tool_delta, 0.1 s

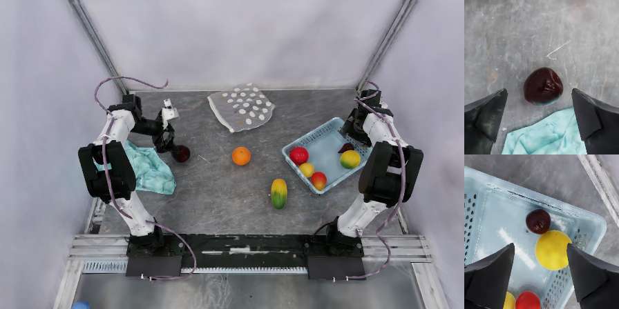R 457 833 546, 36 85 38, 78 -5 -62, 67. L -246 809 540, 73 65 23, 30 -1 -95, 88. Camera 950, -2 87 50, 100 3 0

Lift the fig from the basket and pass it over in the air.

R509498497505499501499 L500500500500500500501
